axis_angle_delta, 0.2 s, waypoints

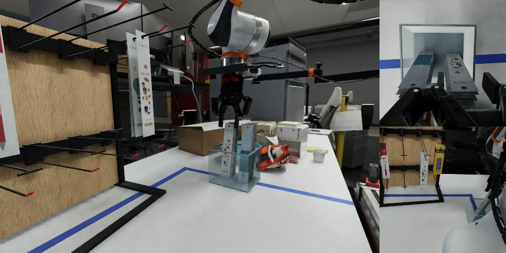R 431 -209 182, 1 20 -98, 100 -6 -1, 50. Camera 191 398 267, 54 -83 -13, -84 -54 -2

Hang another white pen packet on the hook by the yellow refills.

gripper: 1.0
